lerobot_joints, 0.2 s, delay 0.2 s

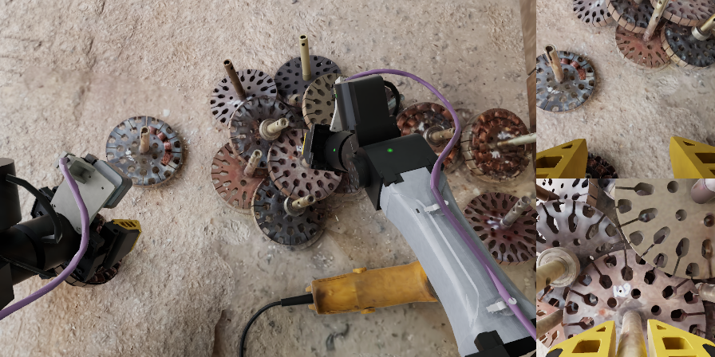R joints 21 106 82 -37 -8 23, 421 -66 129, 41 31 -86, 7 -95 -31, 16. L joints 4 61 65 -62 23 31, 254 206 239, 52 -35 -78, -56 -83 1, 48. Camera 145 -5 788, 30 3 -95, 9 -100 0
{"right_j1.pos": 20.5, "right_j2.pos": 105.9, "right_j3.pos": 82.3, "right_j4.pos": -36.5, "right_j5.pos": -8.5, "right_j6.pos": 23.0, "right_grip.pos": 17, "left_j1.pos": 4.4, "left_j2.pos": 60.6, "left_j3.pos": 64.7, "left_j4.pos": -62.3, "left_j5.pos": 22.9, "left_j6.pos": 31.5, "left_grip.pos": 51}

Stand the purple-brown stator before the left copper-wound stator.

{"right_j1.pos": 21.1, "right_j2.pos": 101.2, "right_j3.pos": 81.7, "right_j4.pos": -36.5, "right_j5.pos": -8.0, "right_j6.pos": 24.2, "right_grip.pos": 0, "left_j1.pos": 4.4, "left_j2.pos": 60.6, "left_j3.pos": 64.7, "left_j4.pos": -62.3, "left_j5.pos": 23.0, "left_j6.pos": 31.5, "left_grip.pos": 50}
